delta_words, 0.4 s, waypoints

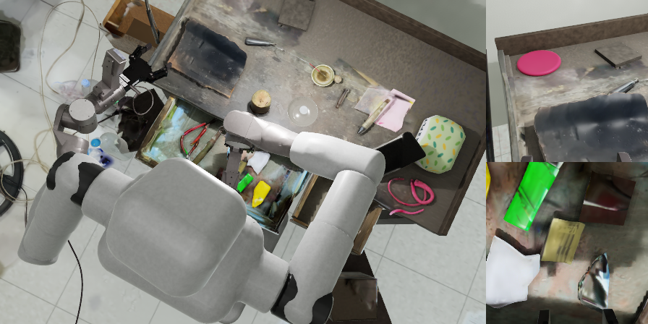R -3 1284 241, 0 100 1, -97 0 25, 44. L -228 1096 457, 66 29 70, 72 2 -69, 70. Camera 1259, 0 99 15, 100 0 0

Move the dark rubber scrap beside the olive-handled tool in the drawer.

R left 19 down 28 away 5 tipnear 1 ccw 2 open 1
